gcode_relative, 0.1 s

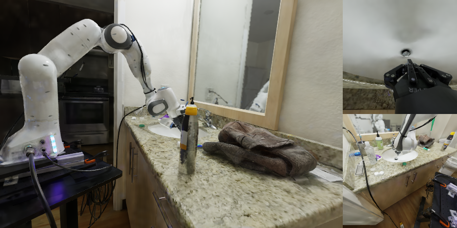R 653 -307 -58, 45 -24 -86, 46 89 0, 0. Camera -241 -822 242, 80 58 -15, 59 -80 5

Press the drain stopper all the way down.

G91 G1 X0.0 Y-0.1 Z0.4
